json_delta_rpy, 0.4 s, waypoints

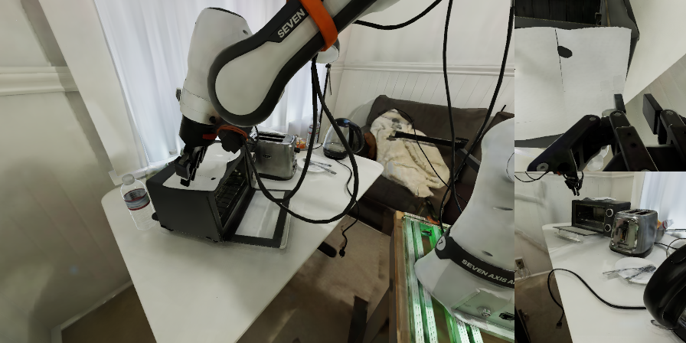R 618 221 243, 32 16 -93, -41 91 2, 25. Camera 261 462 502, 46 -73 -52, -84 -54 1

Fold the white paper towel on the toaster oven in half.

{"arm": {"position": {"x": 9.2, "y": 0.2, "z": -29.4}, "rotation": {"roll": -1.0, "pitch": -0.9, "yaw": -1.1}, "grip": 0.30}}
